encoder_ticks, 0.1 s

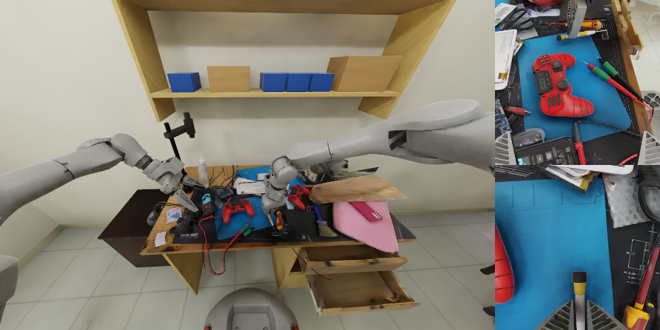R joints 47 -34 -124 -101 150 -25 -49, 496 -87 31, 16 4 -99, 22 -98 0, 9. L joints 7 76 48 -93 -31 8 -78, 483 239 164, 0 -64 -77, -100 0 0, 119. Base. Camera 58 25 647, 81 -1 -58, 0 -100 0
2583,1660,633,893,3756,1765,1491,9,2127,2910,2597,992,1699,2135,1159,119,0,0,2048

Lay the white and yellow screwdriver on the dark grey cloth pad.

2635,1644,629,863,3798,1749,1476,4,2127,2910,2598,992,1699,2135,1159,119,0,0,2048
